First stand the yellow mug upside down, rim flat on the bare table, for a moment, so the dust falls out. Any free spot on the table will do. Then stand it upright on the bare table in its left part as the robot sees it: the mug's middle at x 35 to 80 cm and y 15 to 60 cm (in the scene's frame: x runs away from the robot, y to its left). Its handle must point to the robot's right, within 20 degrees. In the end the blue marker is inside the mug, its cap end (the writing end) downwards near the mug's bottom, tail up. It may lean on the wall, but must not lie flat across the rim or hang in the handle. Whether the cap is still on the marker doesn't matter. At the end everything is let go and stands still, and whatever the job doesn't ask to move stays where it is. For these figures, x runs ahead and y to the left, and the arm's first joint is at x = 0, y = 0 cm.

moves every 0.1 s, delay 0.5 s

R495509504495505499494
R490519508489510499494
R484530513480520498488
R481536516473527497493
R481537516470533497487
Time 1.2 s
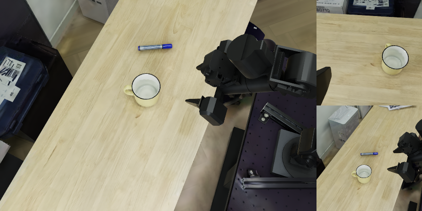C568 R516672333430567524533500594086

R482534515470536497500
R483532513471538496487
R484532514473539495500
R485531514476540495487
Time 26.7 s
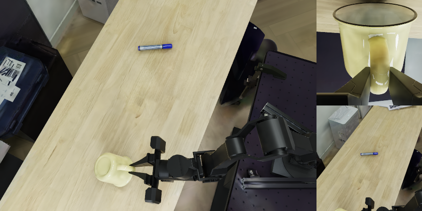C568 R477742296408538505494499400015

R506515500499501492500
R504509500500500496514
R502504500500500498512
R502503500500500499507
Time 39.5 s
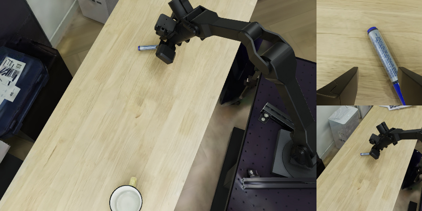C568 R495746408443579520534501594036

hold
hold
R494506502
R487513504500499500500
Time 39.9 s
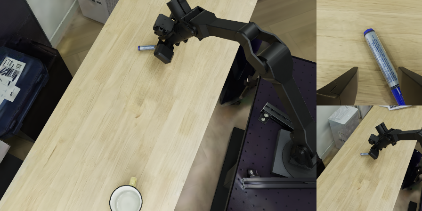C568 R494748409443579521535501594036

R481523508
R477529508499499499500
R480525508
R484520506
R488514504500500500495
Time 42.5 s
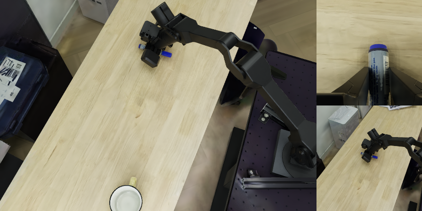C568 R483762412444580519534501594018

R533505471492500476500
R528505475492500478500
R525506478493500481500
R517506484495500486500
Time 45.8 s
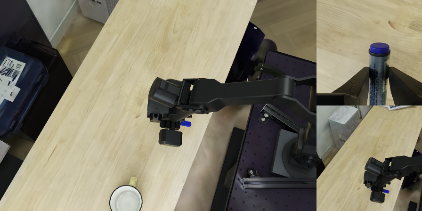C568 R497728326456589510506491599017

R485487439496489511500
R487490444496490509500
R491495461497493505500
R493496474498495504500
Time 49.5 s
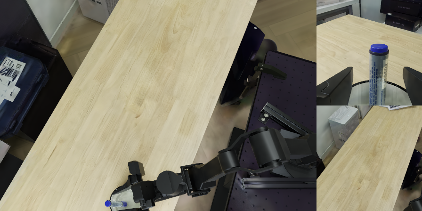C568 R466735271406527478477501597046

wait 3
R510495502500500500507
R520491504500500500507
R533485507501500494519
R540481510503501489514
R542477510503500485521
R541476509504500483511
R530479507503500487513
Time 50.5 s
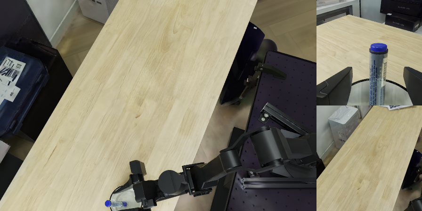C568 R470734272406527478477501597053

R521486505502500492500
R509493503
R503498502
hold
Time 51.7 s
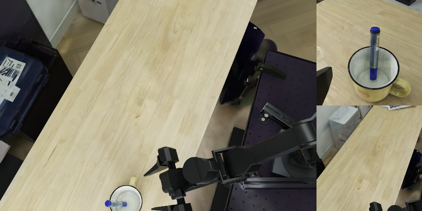C568 R491720277416551480477500597084

hold
hold
hold
hold
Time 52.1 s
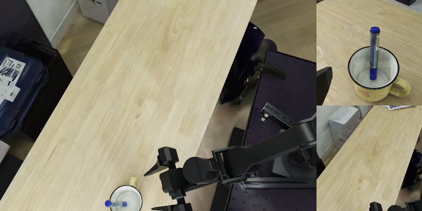C568 R491720277416551480477500597084

hold
hold
hold
hold
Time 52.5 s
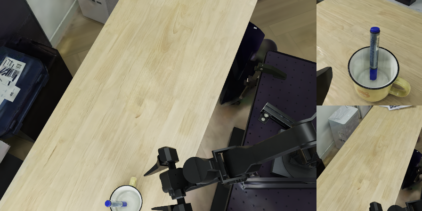C568 R491720277416550480477500597084

done
